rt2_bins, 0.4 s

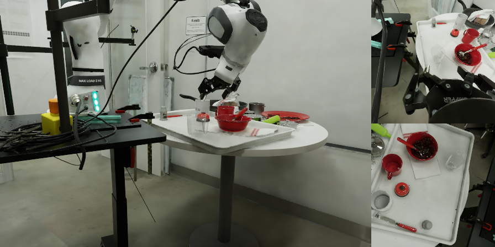R 385 -275 172, 8 68 -73, 100 -7 4, 83. Camera -167 -1085 295, 47 86 -22, 88 -47 2

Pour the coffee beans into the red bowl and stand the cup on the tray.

0 128 128 128 129 129 128 0
